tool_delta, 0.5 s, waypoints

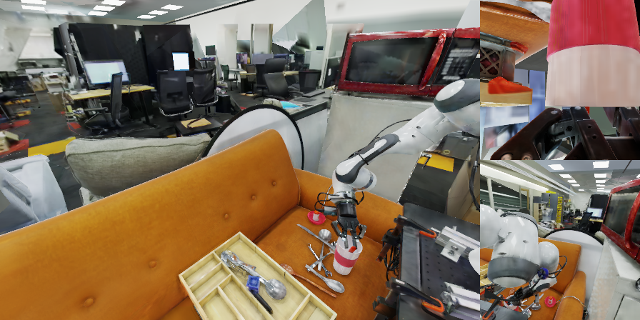R 424 686 508, -17 48 -86, 98 -2 -21, 27. Camera 903, -1 49 87, 100 3 0

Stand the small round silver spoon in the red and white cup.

R443501431501525500499
